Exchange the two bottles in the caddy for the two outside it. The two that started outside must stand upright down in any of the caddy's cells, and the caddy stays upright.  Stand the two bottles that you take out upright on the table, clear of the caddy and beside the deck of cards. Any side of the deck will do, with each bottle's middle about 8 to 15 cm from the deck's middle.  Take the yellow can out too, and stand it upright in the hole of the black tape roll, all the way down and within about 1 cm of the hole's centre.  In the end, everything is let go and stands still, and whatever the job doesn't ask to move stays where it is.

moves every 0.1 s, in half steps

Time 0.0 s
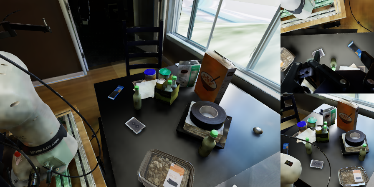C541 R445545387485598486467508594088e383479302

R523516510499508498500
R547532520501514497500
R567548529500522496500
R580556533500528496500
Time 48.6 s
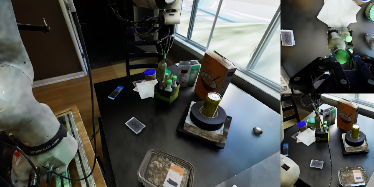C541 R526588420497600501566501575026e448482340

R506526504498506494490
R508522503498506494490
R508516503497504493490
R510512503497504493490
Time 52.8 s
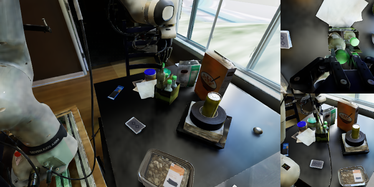C541 R526602419499600498567502574026e451484342

R508576510
R508586510
R508592510
R506594510
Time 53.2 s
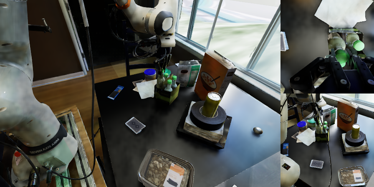C541 R526613419499600498567502574026e455488345

R506592510
R506580510
R506566510
R506550510
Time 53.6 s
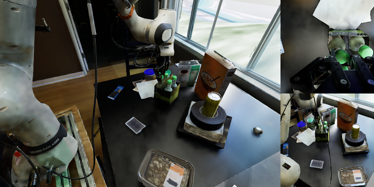C541 R526622419499600498567502574026e459491347

R506540510
R506530510
R506524510
R506520510503504497516
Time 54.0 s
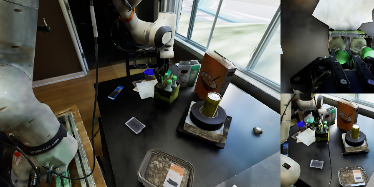C541 R526624419499600498567502574026e460492348

R506516510503504497516
R506512509504502499516
R502504506502500499510
R501482502
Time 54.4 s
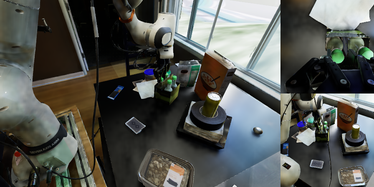C541 R527625420500600500568500574042e460492348

R500460500
R505424496
R505394490
R518410474
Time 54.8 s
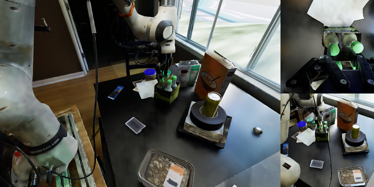C541 R530616421503600500568498573042e458490347

R527438464498500507500
R530474456499498509500
R528498457500496511500
R519506467500496511500
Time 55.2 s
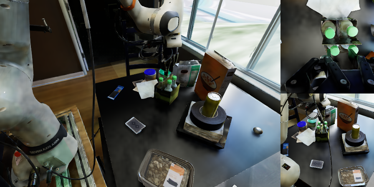C541 R536610416504600500569497572042e456488344

R509514479500496511500
R503520490500496511500
R499524496500494511500
R500526496502494510500
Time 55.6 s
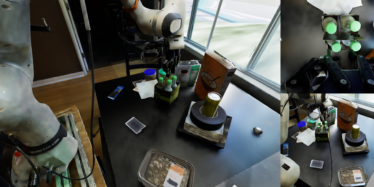C541 R537611414504600499569498572042e458489344

R503526497502496510500
R505526496501496508500
R506524498503496507500
R504518499503496507500
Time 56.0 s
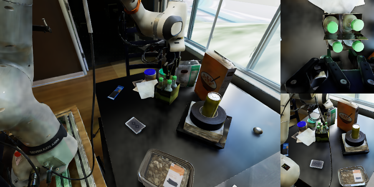C541 R538614413503600498569499572042e459490344

R503514501503494507500
R503510503503494507500
R501508504504494505500
R501508502502496506500
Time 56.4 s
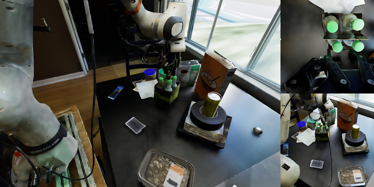C541 R538614413502600498569500573042e459490344

R499510503503496507500
R499508503502496506500
R499506503502498506500
R498504501
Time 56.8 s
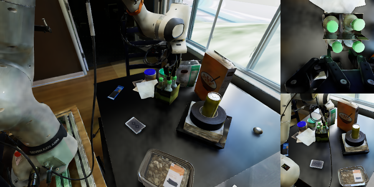C541 R539616413501600499568500574042e460491344

R496500501
R494498502
R494496500
R496496500
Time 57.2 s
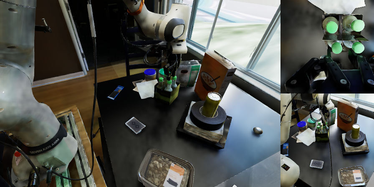C541 R539616413500600500567500574042e461491344

R497498499
hold
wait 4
R497520499
R497542499
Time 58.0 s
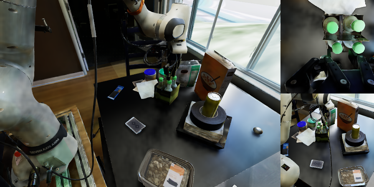C541 R538616413499600499567501574042e461492344

R497556499
R500564500
R505556502
R510544503502502493500
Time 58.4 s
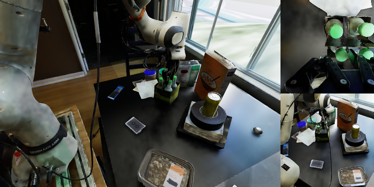C541 R536623413496600499567503574042e464494346

R512528502502502493491
R513514499501502491491
R513508499501502491493
R513506499501502491500
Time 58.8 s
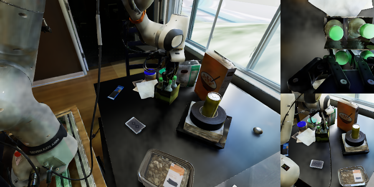C541 R537625413496600500567503574033e465495346

R512506497499502492500
R512506497499502492500
R509506496500500494500
R504506499
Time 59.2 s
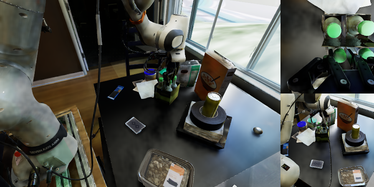C541 R538626413499600500568501574033e465495346

R499506498
R497502499
R497500499499500498467
R497498499500500500467
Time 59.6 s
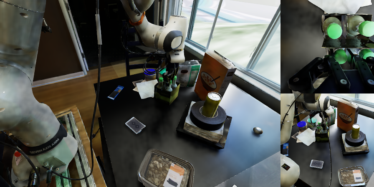C541 R538626413500600500568500574028e464495347

R499496498500500500469
R499496498500500500475
R499478498500500500475
R499462498500500500475
R499434498
R499406498
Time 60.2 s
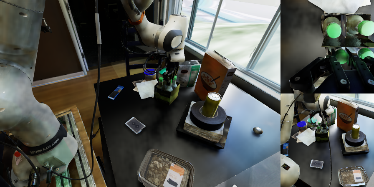C541 R539625413500600500568500574025e463494346

R497382497
R496370500
R490366502
R489368504
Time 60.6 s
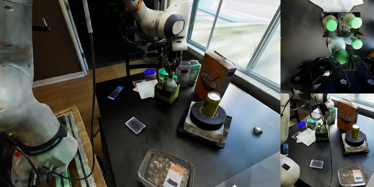C541 R539610412502600499569499573025e458489343

R489356504502498506490
R489344504502498506490
R489342504503496507490
R489346504503494507490
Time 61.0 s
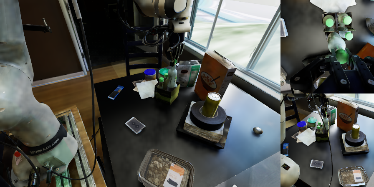C541 R540591412503600499570499572025e452484340

R487388505503494507490
R488430507503494507490
R488464507503494507490
R488482509502494510490
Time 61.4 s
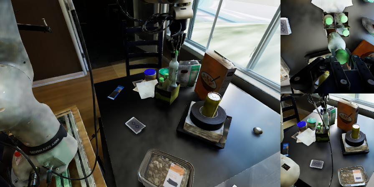C541 R540582412504600499570498571025e448482339

R488484509502494510490
R489484511504494509490
R495484510503494507490
R501486508501496504490
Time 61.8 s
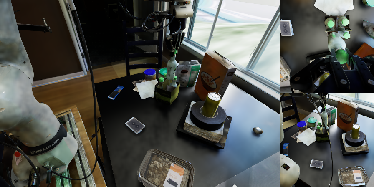C541 R538580413500600499568500573025e448482339

R503492503
R504500500
R503504501
R503506501
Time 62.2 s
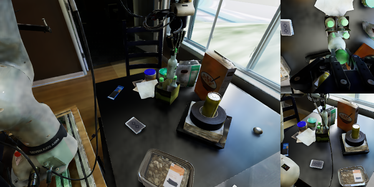C541 R538579413500600499568501573025e449482339

R500504500
hold
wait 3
R490488485
R480480471
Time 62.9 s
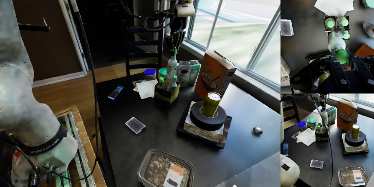C541 R538580413500600499568501573025e449482339

R464486447
R447496424
R444504423
R440518418
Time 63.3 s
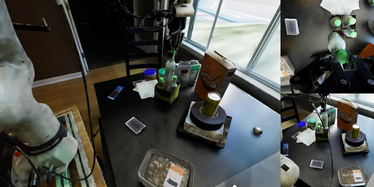C541 R534579406498600498568503573025e444479336

R440530418
R438542415504500494490
R451534429504500494490
R453538430504500494490
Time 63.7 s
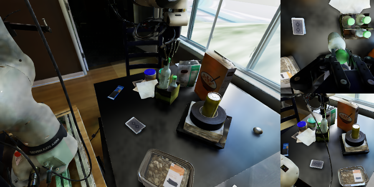C541 R527585397497600498568503573025e438476332

R453542430504500494490
R449550425504500494490
R458542437503500492490
R459548439503500492490
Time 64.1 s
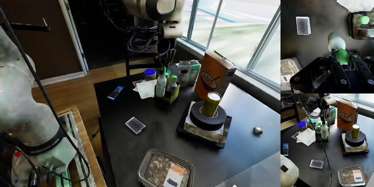C541 R522592389497600498568503573025e435475330

R461554440503500492490
R459564439504500494490
R466552447502500495490
R471558453502500495490
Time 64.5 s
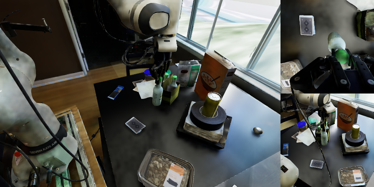C541 R518602383497600498568503573025e434474329

R475566458503500492490
R476574462503500492490
R481588467502500495490
R487598473
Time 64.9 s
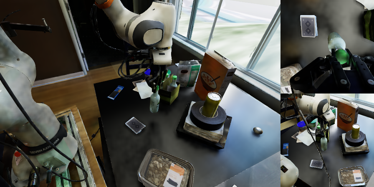C541 R514612379497600500568502573025e436475329

R496590480
R502580484500498494490
R504564488500498494490
R505550490500500494490
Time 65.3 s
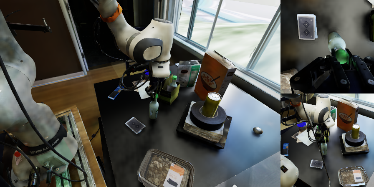C541 R514623378497600500568502574025e443478332

R503536490500500494490
R503526490500500494490
R503516490500502494490
R503510490497502493490
